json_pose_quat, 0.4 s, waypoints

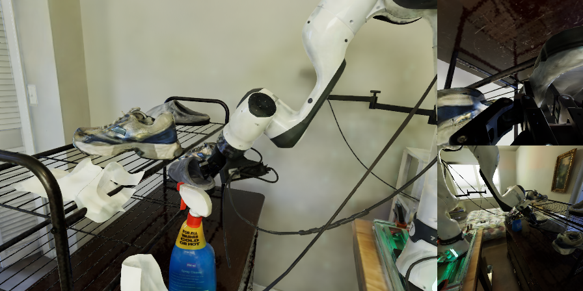R 601 -55 202, 53 -40 -75, 60 80 0, 21. Camera 294 678 529, 34 -90 -27, -93 -37 4
{"arm": {"position": [0.601, -0.055, 0.202], "rotation": [0.338, 0.295, 0.887, -0.113], "gripper": 0.021}}

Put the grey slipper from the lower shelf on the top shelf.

{"arm": {"position": [0.593, -0.057, 0.211], "rotation": [0.338, 0.301, 0.884, -0.114], "gripper": 0.000}}
